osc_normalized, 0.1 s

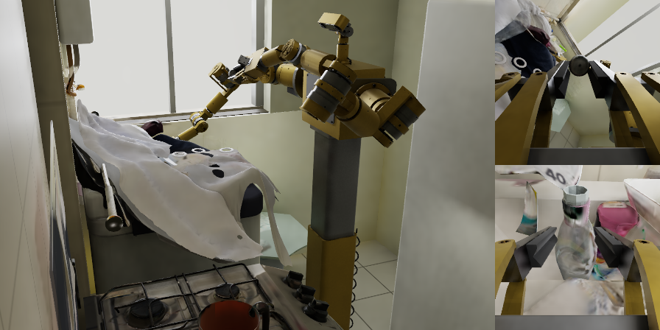R 640 -734 -11, 89 -1 -45, 0 -100 2, 55. L 357 -52 538, 15 -93 -33, -56 -36 75, 27. Camera 936 1678 854, -32 -88 -34, -94 34 0

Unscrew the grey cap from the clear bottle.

[0.000, 0.001, -0.002, 0.000, 0.000, 0.000, 0.79, 0.000, 0.000, 0.000, 0.000, 0.000, 0.000, 1.00]
